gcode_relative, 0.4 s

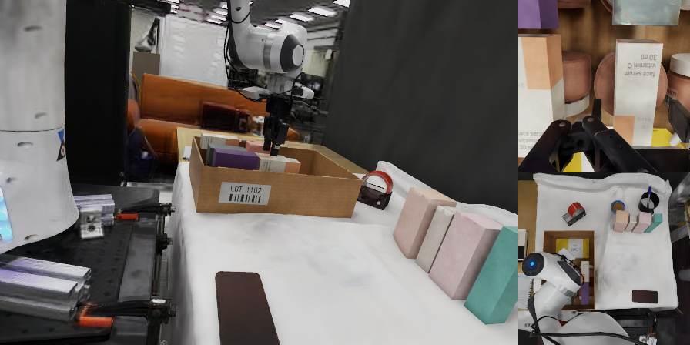R 489 367 137, -1 -2 -100, -1 100 -2, 66. Camera 183 -450 347, 31 90 -31, 95 -27 19

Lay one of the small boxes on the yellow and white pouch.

G91 G1 X-1.1 Y-1.5 Z-9.3 A0.0 B0.0 C0.0 S65.6
